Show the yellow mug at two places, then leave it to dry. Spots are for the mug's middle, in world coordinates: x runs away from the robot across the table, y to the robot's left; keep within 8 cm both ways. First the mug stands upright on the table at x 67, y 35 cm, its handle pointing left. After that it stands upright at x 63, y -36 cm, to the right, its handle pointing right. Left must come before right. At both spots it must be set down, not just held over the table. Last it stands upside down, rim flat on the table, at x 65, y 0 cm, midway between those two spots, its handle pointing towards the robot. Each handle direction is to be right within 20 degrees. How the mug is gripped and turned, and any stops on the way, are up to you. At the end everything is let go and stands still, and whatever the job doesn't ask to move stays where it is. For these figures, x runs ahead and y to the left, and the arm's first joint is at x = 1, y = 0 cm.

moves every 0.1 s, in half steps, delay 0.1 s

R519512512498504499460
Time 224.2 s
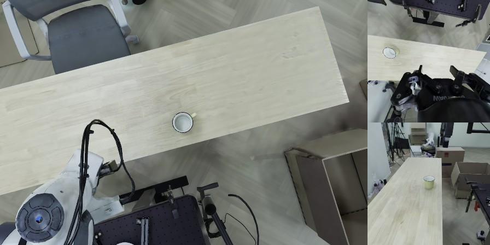C587 R436673221485599504409488461084e452578102

R536524522498508499460
R565542542497516497462
R589556559497520497471
R614572578496526494480
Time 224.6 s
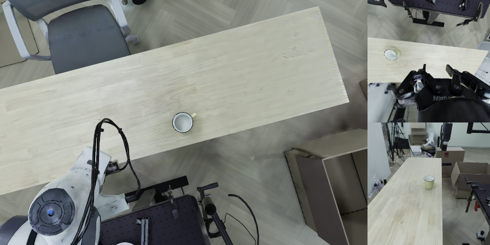C587 R440677223485599504407487466060e452578105

R628582590494530493489
R638590600492532493500
R642594605491534495500
R640598609491536495500
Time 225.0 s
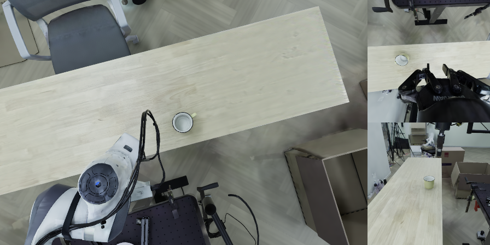C587 R458688232488599503402489482044e450577120

R641602612489538494500
R641606612489540494500
R641608612489542494500
R641610612489546496500
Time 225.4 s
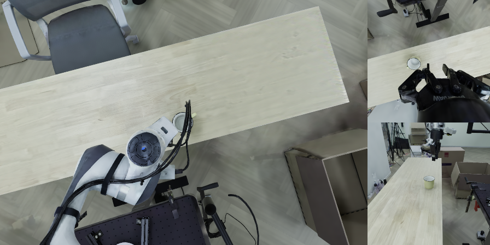C587 R478703244491600500400491503044e448583144

R641612612487550495500
R638616608484558496500
R634620604481562499500
R622624600480572503500
